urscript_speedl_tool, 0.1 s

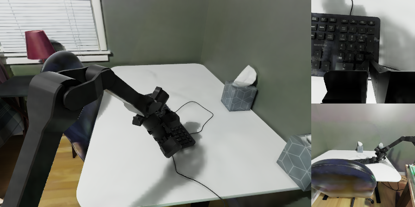R 56 476 485, 47 86 19, 39 -2 -92, 0. Camera 507, 0 52 85, 100 -1 0

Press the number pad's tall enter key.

speedl(in_tool([0.018, -0.001, -0.024, 0.00, 0.00, -0.03]), a=5)
rq_move(255)
